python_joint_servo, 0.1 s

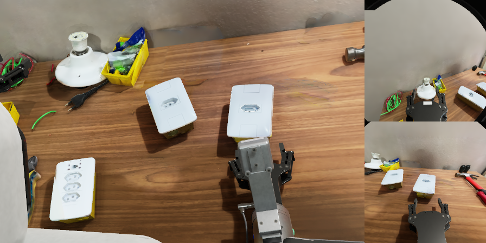R joints 34 64 -98 -130 48 -14 -67, 362 -145 36, 92 16 -35, 18 -98 2, 70. L joints 7 13 -30 -126 -7 46 -43, 465 319 195, 93 -26 -26, -27 -96 1, 70. Camera -3 -202 704, 53 26 -81, 14 -97 -22
right.servo_j([0.592, 1.122, -1.718, -2.266, 0.832, -0.249, -1.161])
right.gripper.move(0.070)
left.servo_j([0.129, 0.219, -0.531, -2.206, -0.120, 0.809, -0.749])
left.gripper.move(0.070)

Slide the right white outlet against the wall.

right.servo_j([0.421, 0.915, -1.586, -2.215, 0.759, -0.184, -1.377])
